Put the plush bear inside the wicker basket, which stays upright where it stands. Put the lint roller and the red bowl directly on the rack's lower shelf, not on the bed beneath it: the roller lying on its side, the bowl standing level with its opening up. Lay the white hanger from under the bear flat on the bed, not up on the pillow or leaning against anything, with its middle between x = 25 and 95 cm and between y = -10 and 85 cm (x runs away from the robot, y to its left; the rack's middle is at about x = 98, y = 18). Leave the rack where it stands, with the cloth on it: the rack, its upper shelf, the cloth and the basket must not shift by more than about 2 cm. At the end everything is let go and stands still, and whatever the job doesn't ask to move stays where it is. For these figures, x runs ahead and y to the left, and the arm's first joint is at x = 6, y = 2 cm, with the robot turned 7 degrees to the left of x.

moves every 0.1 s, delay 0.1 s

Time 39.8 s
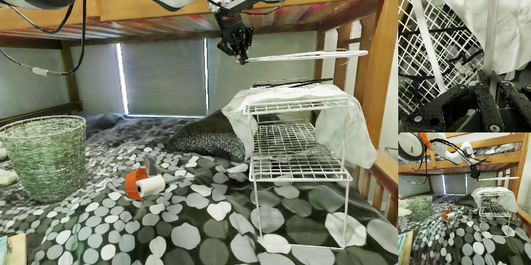C517 R537509461537592515416540463011e435466361

R501509508499497504490
R501510507499497503490
R500508506499497503490
R500502506500497502490
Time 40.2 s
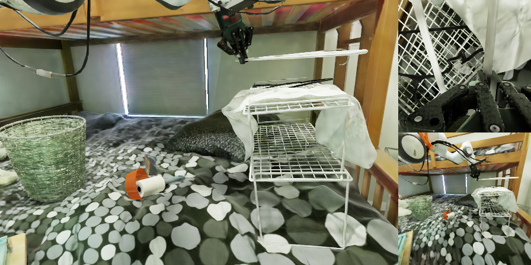C517 R537508461536592515416539462011e435468362

R502495504
R503491502
R502490500
R501493500
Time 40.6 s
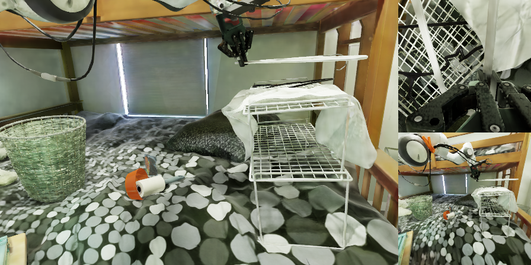C517 R537510463534593515416537460011e437470364

R500498500
hold
R500502499
R500502499
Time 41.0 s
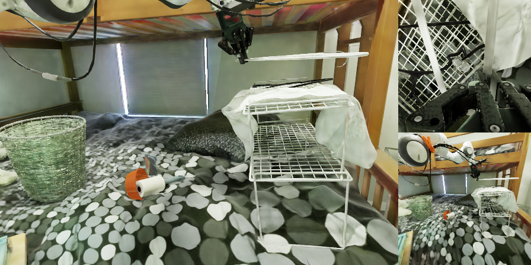C517 R537508463534593516416537460011e437470364

hold
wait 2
R486500494500508500490
R472500488500516499490
R472499488500516499490
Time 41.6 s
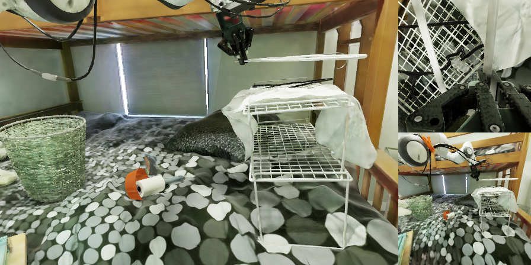C517 R536509463533593515415537462011e436470364

R464496483499519498490
R461495479499522496490
R470497480499518496490
R467497478498520495490
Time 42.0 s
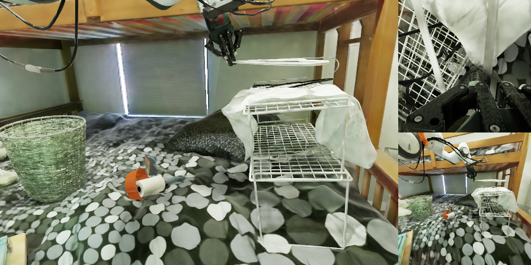C517 R526509461534594509409535478011e430463361

R464498476499523495490
R472498479499519495490
R466499477498520495490
R462499475498523495490
